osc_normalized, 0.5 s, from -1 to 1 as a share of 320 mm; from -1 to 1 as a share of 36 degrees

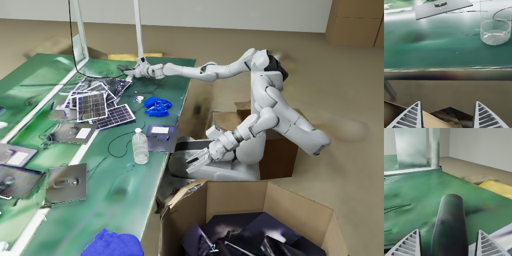R 873 -504 19, 78 -56 -30, -58 -82 3, 66. L 296 496 56, 79 22 -57, 16 -97 -16, 61. Camera 129 1623 1037, 11 -82 -56, -99 -14 0

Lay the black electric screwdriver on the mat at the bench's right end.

[0.012, -0.002, -0.025, -0.127, 0.094, 0.051, -0.16, 0.000, 0.000, 0.000, 0.000, 0.000, 0.000, -0.03]
